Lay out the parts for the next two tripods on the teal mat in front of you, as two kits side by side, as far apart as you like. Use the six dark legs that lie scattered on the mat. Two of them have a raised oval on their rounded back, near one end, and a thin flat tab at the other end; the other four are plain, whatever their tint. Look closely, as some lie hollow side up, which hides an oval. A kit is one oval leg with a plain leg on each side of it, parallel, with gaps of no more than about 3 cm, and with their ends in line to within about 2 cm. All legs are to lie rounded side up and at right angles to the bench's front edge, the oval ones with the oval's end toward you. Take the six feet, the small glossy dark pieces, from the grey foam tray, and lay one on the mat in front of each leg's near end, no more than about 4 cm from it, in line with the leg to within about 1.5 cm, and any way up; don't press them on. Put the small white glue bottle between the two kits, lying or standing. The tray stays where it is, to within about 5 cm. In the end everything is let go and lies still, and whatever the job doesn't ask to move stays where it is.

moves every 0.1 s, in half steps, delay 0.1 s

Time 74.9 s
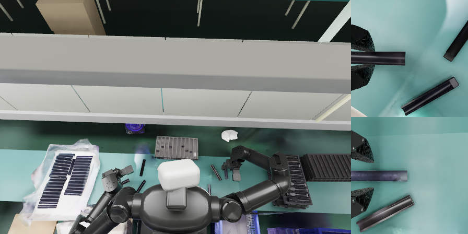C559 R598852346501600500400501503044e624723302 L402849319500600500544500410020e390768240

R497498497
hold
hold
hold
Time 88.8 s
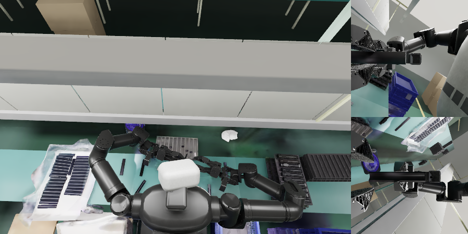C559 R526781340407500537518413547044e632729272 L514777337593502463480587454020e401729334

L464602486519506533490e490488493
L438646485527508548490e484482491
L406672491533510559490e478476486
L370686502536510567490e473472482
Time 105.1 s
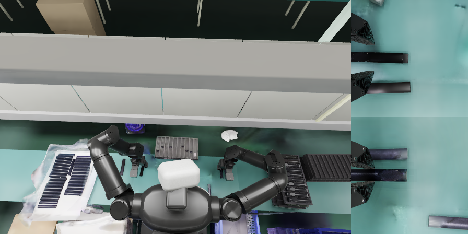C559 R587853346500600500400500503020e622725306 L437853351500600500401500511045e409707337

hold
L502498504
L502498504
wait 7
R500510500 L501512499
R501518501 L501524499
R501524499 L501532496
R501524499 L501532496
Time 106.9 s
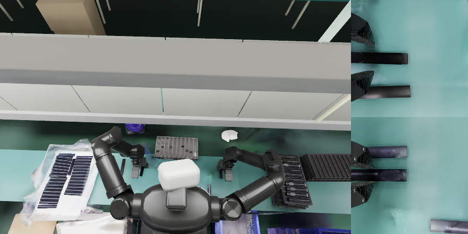C559 R587858347499600500400499503020e620727308 L437859352500600500401500512045e411713339

R501510499499500499514 L500512497500500500464
R500506500500500500512 L500506497500500500472
R500504497500500500505 L500504497499500499490
R501490499 L500490497499500499490
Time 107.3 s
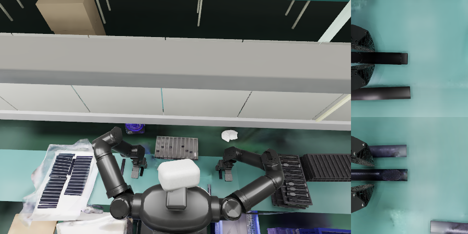C559 R587859347500600501400500503033e620727308 L437860352500600500401500512020e411713339

R500478497 L500478497500500500490
R499476501500500500512 L497480497
R499480501500500500512 L498488496
R499482501500500500509 L497494495
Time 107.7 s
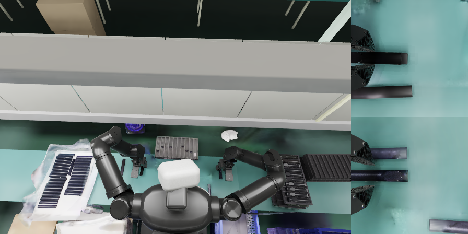C559 R587855347501600500400501503041e621726307 L437857352500600501401500512020e410711338

R499484501 L497494495
R497486500 L495494493
R497488500 L497496495
R497490500 L498496493
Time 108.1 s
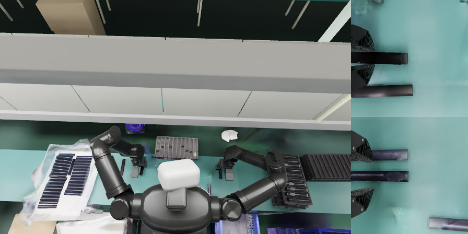C559 R587853347501600500400501503044e621725306 L437856352500600501401500512020e410710338

R499490501 L498496493
R499490501 L497496495
R499488501 L497496495
R497488500 L497496495
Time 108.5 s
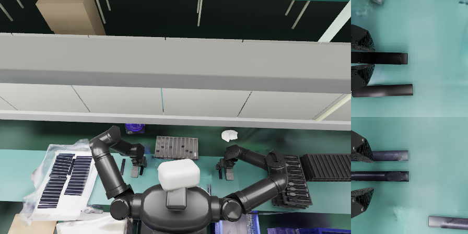C559 R587851346501600500400501503044e622724305 L437855352500600501401500512020e410709338

R496490502 L498496493
R497490503 L497496492
R499488501 L497496495
R499488501 L497498495
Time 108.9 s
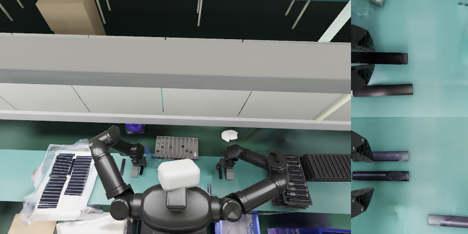C559 R587849347501600500400501503044e622723304 L437854352500600501401500512020e410708338

R497490500 L497498495
R499492501 L497498495
R499496501 L497498495
L497500495
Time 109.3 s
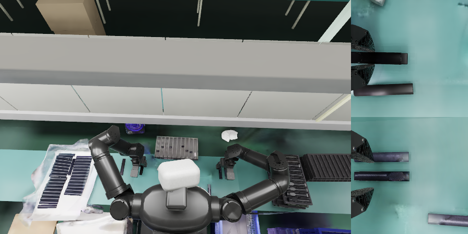C559 R587848347501600500400501503044e623723303 L437853352500600501401500512020e409708337

L498502493
L498502493
L497502495
L497502495
L498500496
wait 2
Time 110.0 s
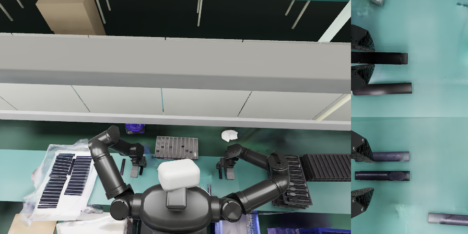C559 R587848347500600500400500503044e623723303 L437853351500600500401500512020e409708337

hold
R495508488e503504497
R481524456500498497500e505514488
R461540409498494496500e510526477
R437544369496494499500e515536465
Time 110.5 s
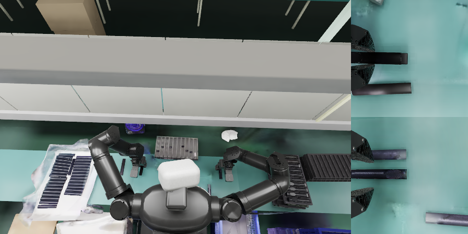C559 R584852340503600502400503502044e624725301 L437853351500600500401500512020e409708337

R421532351e516538458
R411512348496502504500e515534457
R410492361497504506500e513528458
R426480388496506507500e511522464
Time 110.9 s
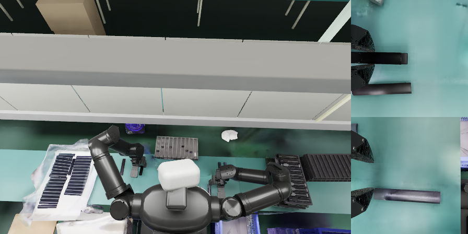C559 R568855314503600502400503503044e627731294 L437853351500600500401500512020e409708337

R451480426496504507500e506512476
R480490469e502504489
R495498490
hold
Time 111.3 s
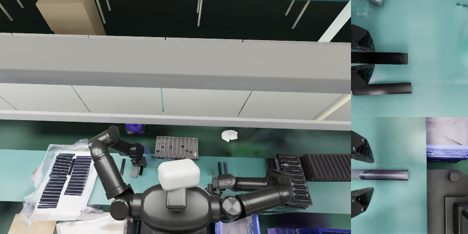C559 R562852305499600500400499504044e628733290 L437853351500600500401500512021e408708337

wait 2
L509494508503490497490e488502495
L526476528510460495490e456504477
L534448549515426495490e422508455
L528422541511408494490e403512435
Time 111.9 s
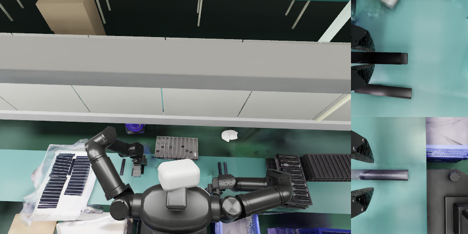C559 R562852305499600500400499504044e628733290 L439849356499600506402500483021e401709332

L511412512498406493490e402516423
L499418486488418495490e418518427
L499444483490448496490e449514449
L505474494496480496490e477506477
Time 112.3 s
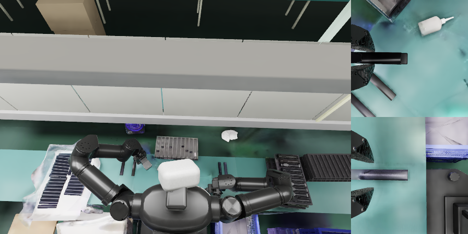C559 R562852304499600500400499504044e628733290 L439834355499600500426499433021e386711321

L503492500
hold
hold
hold
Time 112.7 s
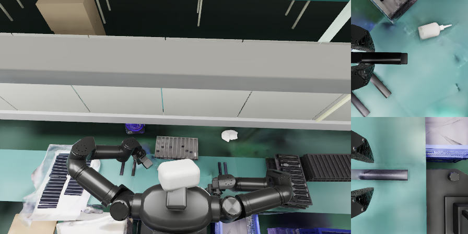C559 R562852304499600500400499504044e628733290 L440833354500600499427499431021e384712318

Le499500499
L501502501500496497490e499500499
L504504498500492494490e499500499
L507506495497486492490e499502499
L508508494495482490490e499502499
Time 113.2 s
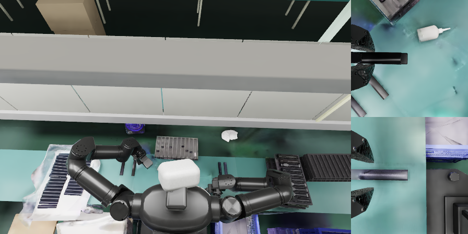C559 R562852304499600500400499504044e628733290 L441834354504600498431502428021e384712318

L508510497495478490490e499504499
L510512498494474489490e499504499
L511512499494470486490e497504497
L510510504495466485490e497504497
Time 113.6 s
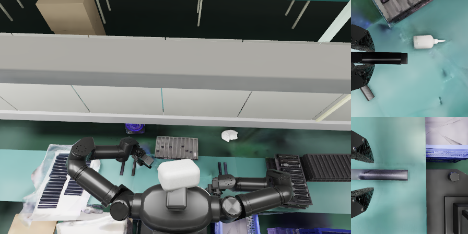C559 R562852304499600500400499504044e628733290 L444835353514599495446504416021e384712318

L507512507494460486490e496504496
L505510512494458486490e497504497
L505510515495456485490e496504496
L498512517495452488490e496504496
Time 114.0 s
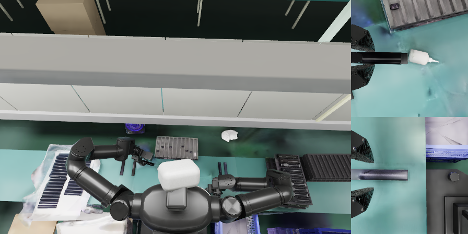C559 R562852304499600500400499504044e628733290 L447837355527596497474505404021e383713317

L491512522495450490490e496504496
L484514526497448492490e496504496
L477516525495446493490e496506496
L469518523493446496490e496506496
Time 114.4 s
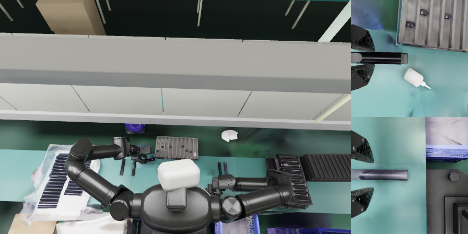C559 R562852304499600500400499504044e628733290 L446839360534594506513502401021e382714316

L462518522494444497490e496506496
L456518519494444500490e496504496
L450520514492444503490e496504496
L445518513493446505490e496506496
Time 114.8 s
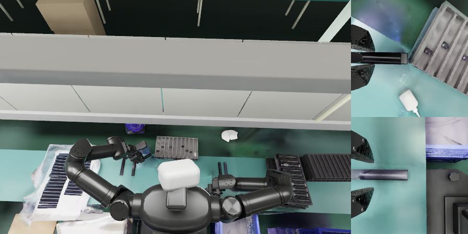C559 R562852304499600500400499504044e628733290 L438842364530594515552497414020e382715315

L445520504492448506490e496506496
L442520496488448508490e496506496
L441518491488450508490e496506496
L445516486488452508490e496504496
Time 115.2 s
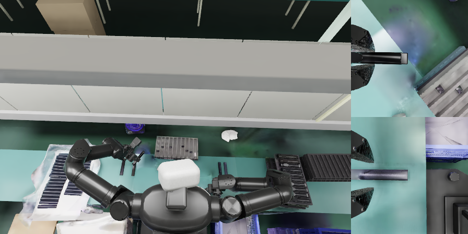C559 R562852304499600500400499504044e628733290 L427846364520596518580495440020e381715314

L445516480486456509490e497504497
L449514479486460509490e497504497
L453512471486462509490e497504497
L460510467484466509490e497504497
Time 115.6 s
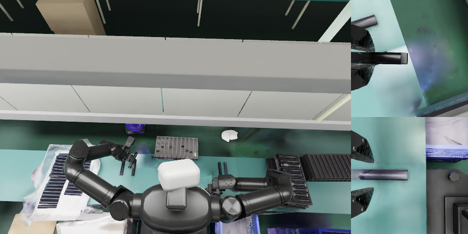C559 R562852304499600500400499504044e628733290 L417848360509599513595496468020e380716314

L466508469485470508490e497504497
L472504475489472506490e497504497
L474504472489476506490e497502497
L477502477489480506490e499504499
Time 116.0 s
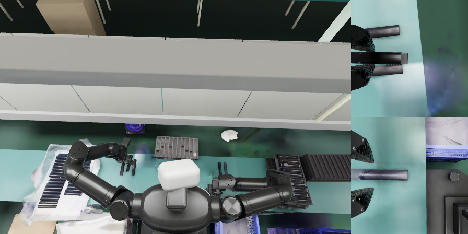C559 R562852304499600500400499504044e628733290 L412849354502600505599498489020e380717313

L483502483492486503490e499504499
L491502486493490502490e499502499
L494502489496494502490e500502500
L496502496e500500500
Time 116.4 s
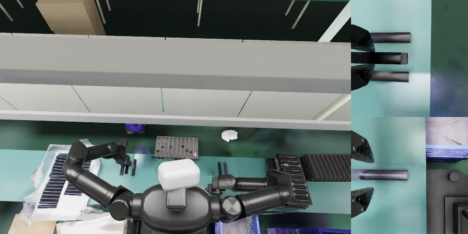C559 R562852304499600500400499504044e628733290 L410849352500600500600500497020e379717313

L497502497
hold
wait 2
R500508500 L500512500
R501516499 L500524500
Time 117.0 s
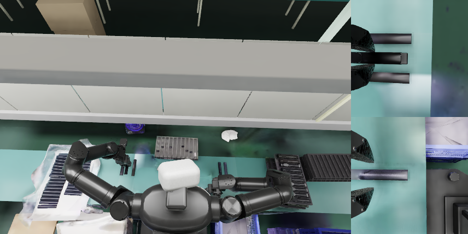C559 R562853304499600500400499505044e628733290 L410850351501600500600499497020e380717313

R503520497 L499530499
R503522497 L497530500
R501522499 L499530501
R501522499 L499532501
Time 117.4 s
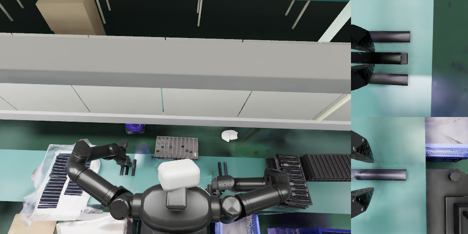C559 R562857304499600500400499505044e627735292 L409855352501600500600499497020e381720316

R501514499 L500522500
R501510499 L499514499
R501512501 L499510501
R501512501500500497465 L499510501500500500515
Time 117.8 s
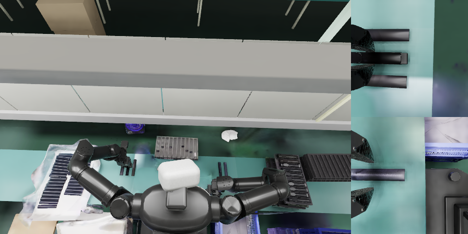C559 R562859304499600500400499505044e626736294 L409859351501600500600499497020e383721318

R501510501500500497465 L500508500500500500515
R500506500500500500473 L500506500499502501512
R501502501500500500489 L501502501499502501505
R500490503500500500490 L501488501
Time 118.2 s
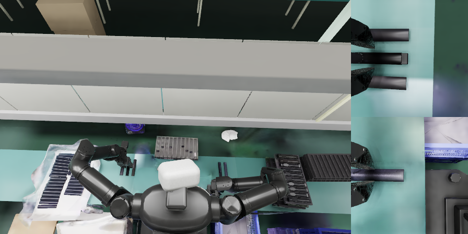C559 R562860304500600500400500505019e625736295 L409860352500600500600500497034e383722318

R500478503500500500490 L500478500
R499474504501500501490 L500480500
R499480504 L500488497
R500484503 L500492494
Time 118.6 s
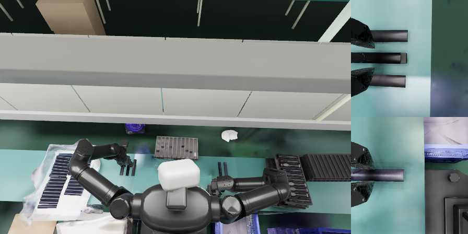C559 R562856304500600500400500505019e627735292 L409856352500600500600500497034e383720318

R499486501 L501492496
R499486501 L500494497
R499488501 L500494497
R500490503 L498496496
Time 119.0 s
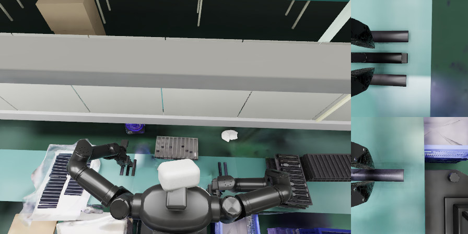C559 R562854304500600500400500504019e627734290 L409855352500600500600500497034e382720317

R500490503 L501496496
R500490503 L501496496
R499488501 L500496497
R497488503 L498496496
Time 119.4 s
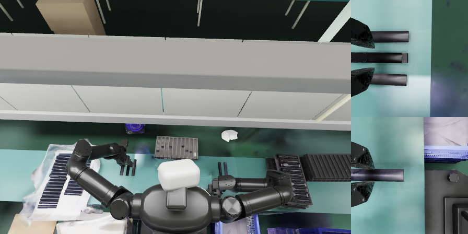C559 R563852303500600500400500504019e628733289 L409854352500600500600500497034e382719316

R497490503 L498496496
R499490504 L501496496
R500490503 L500494497
R499490504 L500494497
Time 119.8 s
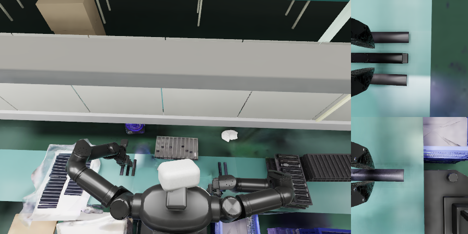C559 R563850303500600500400500504019e629732288 L409853352500600500600500497034e382719316

R499488504 L500496497
R499492504 L500498494
R499496504 L500500494
R499498504 L500500497
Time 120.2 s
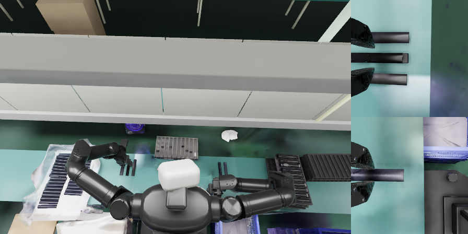C559 R562849303500600500400500505019e629732287 L409853352500600500600500497034e381718316

hold
hold
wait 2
R506504508e499500504
R522516533500498497490e495500517
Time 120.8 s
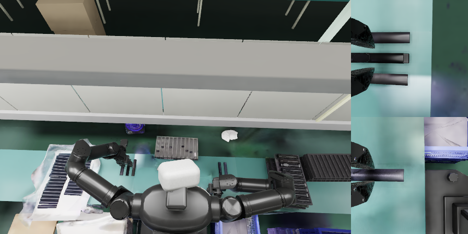C559 R562849304500600500400500504019e628732288 L409853352500600499600500497034e381718316

R545528567501496493490e490504532
R555532600502494491490e487506542
R555528622501496493490e481508548
R546516632e479508551
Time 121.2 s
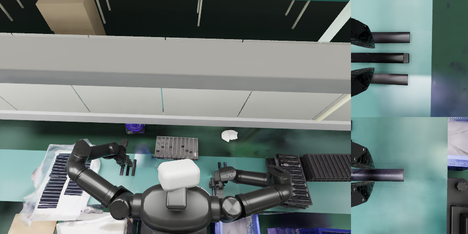C559 R572854321504600499400504500019e626732294 L409853352500600499600500497034e381718316

R531504630503504503490e479506548
R518494615502506507490e480506541
R511490590500506506490e482506532
R503492559e487506521
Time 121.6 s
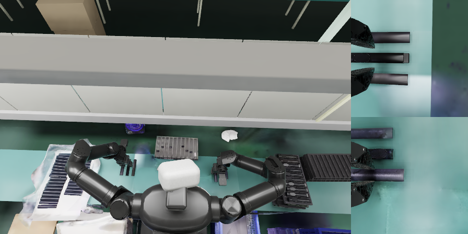C559 R576853343501600500400501502019e623733302 L409853352500600499600500497034e381718316

R500498524e495502509
hold
hold
hold
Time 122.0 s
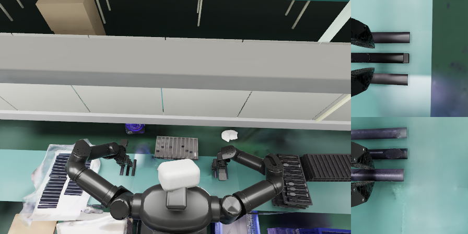C559 R576853346501600500400501503019e621734304 L409853352500600499600500497034e382718316

hold
L503500503503502500500e499500499
L513496512504512498500e503498505
L530492524505526497500e512496516
L546488539507538495500e521494527
L559488545507548495500e530494535
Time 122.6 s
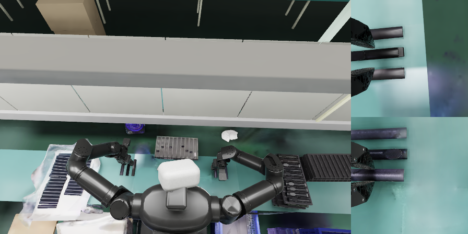C559 R576853346501600500400501503019e621734304 L414852356502600503598499480034e384718319

L568486547508556497500e536492540
L579484547508562497500e542492543
L587484540505568497500e548492546
L591484536504570498500e553494545
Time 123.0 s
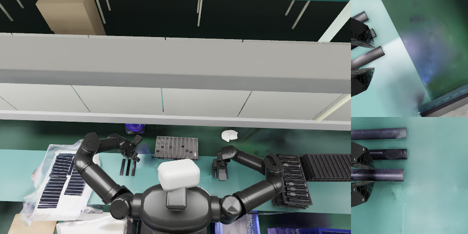C559 R576853346501600500400501503019e621734304 L428849366506600506580499440034e392716327

L591484533504570501500e556496545
L591484530504570504500e559500542
L591482528503566505500e562502539
L589482526503562508500e561502536
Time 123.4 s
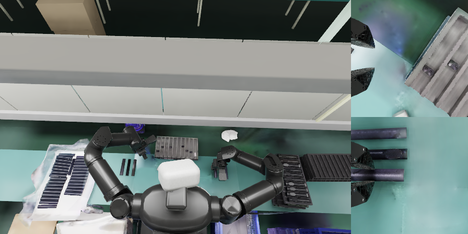C559 R576853346501600500400501503019e621734304 L445845373506600506541503409034e403716335

L584482527505556510500e558504531
L579482523505548507500e552504525
L569482519505540507500e546504520
L558484517505532507500e539504516
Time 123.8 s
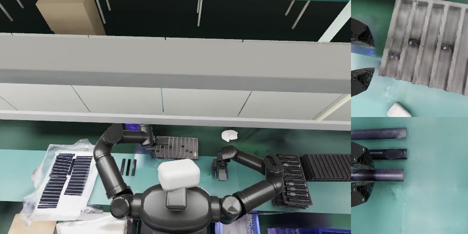C559 R576853346501600500400501503019e621734304 L460842379502600509507509401034e414717341

L547488510503524505500e530504511
L529494504501514501500e516502506
L513498501e506500503
hold
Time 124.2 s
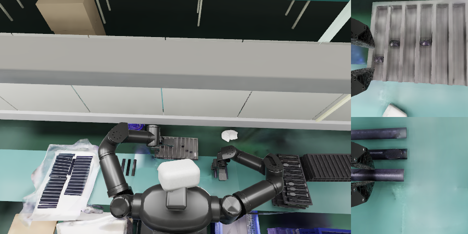C559 R576853346501600500400501503019e621734304 L466840380501599510496510401034e418717342

hold
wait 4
R501508499 L500512500
R501518499 L500524500
R501522499 L499530499
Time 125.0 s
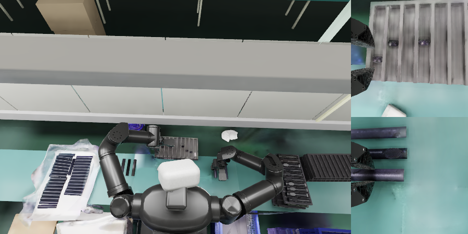C559 R576855346500600500400500503019e621735305 L466842380501599510495510401034e419718343

R501520499 L497528500
R501516499 L499524501
R501514499 L499522501
R500512500501500501515 L500516500501500501466
